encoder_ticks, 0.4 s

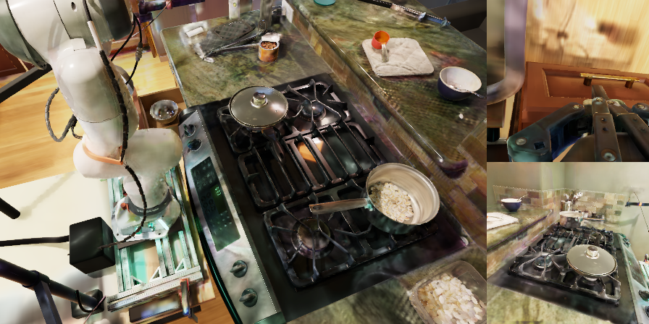R joints 82 -5 12 -164 -31 169 113, -47 398 -32, 6 19 -98, -20 96 18, 1. Camera 122 -515 840, 18 54 -82, 95 -32 0
2981,1996,2184,185,1699,3974,3330,1

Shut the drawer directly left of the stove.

2938,2286,2167,334,1654,4099,3358,0
